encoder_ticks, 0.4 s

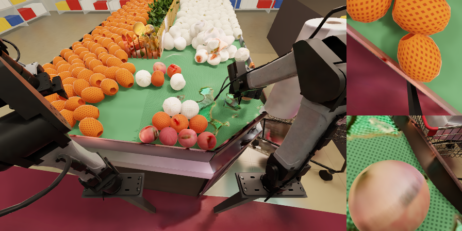R joints 11 106 54 -1 44 26, 422 -316 32, 55 -61 -57, -60 -76 24, 94. L joints 45 81 86 -78 5 15, 211 471 193, 25 14 -96, 50 -87 1, 94. Camera -121 36 511, 63 4 -78, 1 -100 -4
2171,3249,2664,2035,2553,2343,94,2565,2974,3028,1155,2108,2214,94

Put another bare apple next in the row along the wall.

2122,3343,2669,2173,2496,2276,94,2565,2974,3028,1155,2108,2214,94
